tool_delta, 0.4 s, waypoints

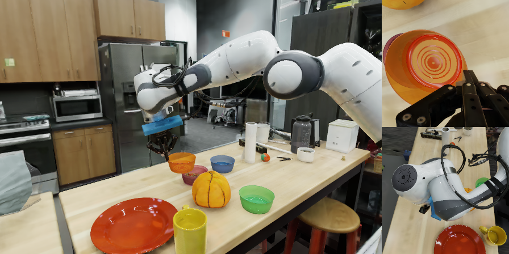R -101 335 833, 20 98 6, -94 21 -28, 2. Camera 463, 0 24 97, 100 2 0

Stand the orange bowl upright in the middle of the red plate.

R621620483500500504498
